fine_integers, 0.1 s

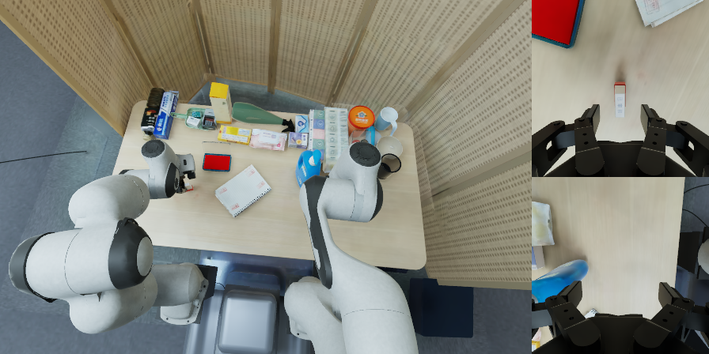R 326 -252 293, -3 -1 -100, -100 1 3, 85. L 380 314 95, 0 0 -100, -94 -34 0, 47. Camera 63 -47 1156, 34 2 -94, 11 -99 2
32600,-25242,29264,21937,-22092,-148,8496,37991,31392,9493,25720,-18030,11,4703

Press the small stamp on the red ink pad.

32600,-25242,29264,21937,-22092,-148,8496,38074,31405,7798,25730,-18005,11,4705
